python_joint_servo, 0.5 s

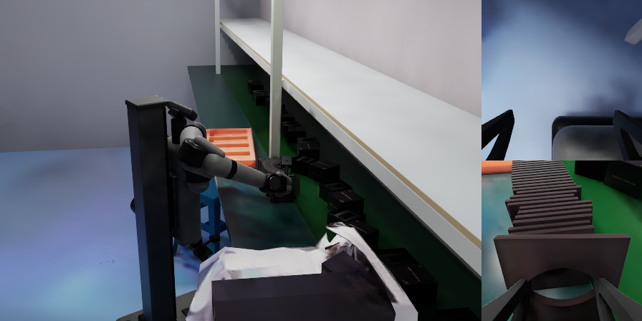R joints -91 118 -103 -117 62 -13 -56, 317 -297 83, 54 72 -43, 79 -61 -2, 55. L joints 45 18 2 -103 3 23 -2, 281 217 -493, 54 0 -84, 0 -100 0, 89. Torso joints 421. Base. Camera -816 -1686 840, 52 78 -34, 83 -56 0
right.servo_j([-1.595, 2.061, -1.804, -2.036, 1.077, -0.225, -0.977])
right.gripper.move(0.055)
left.servo_j([0.781, 0.315, 0.031, -1.797, 0.049, 0.395, -0.032])
left.gripper.move(0.089)
torso.move(0.421)
base.move(0.000, 0.000, 0.000)

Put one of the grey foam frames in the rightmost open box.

right.servo_j([-1.620, 2.025, -1.560, -1.878, 1.008, -0.063, -1.248])
right.gripper.move(0.063)
base.move(0.000, 0.000, -0.001)
